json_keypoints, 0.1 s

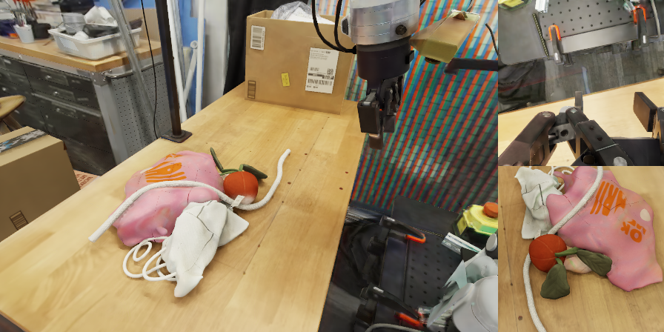R 296 31 214, -26 -12 -96, 16 97 -16, 51. Camera 291 539 447, 39 -72 -57, -87 -50 4
{"arm": {"points": [327.3, 44.7, 328.7, 290.0, -4.2, 219.7, 301.3, 65.3, 208.0]}}

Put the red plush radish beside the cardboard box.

{"arm": {"points": [412.2, 44.9, 312.8, 377.1, 10.5, 200.2, 392.0, 60.5, 192.6]}}
